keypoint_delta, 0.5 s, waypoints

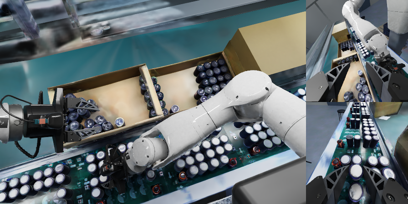R -175 752 81, -70 68 -23, -31 0 95, 35. L -154 482 199, 76 59 29, 4 40 -91, 52. Camera 834, 0 89 46, 100 0 0

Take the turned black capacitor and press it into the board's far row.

R499510500490500533512500467 L500500501499498502500501494
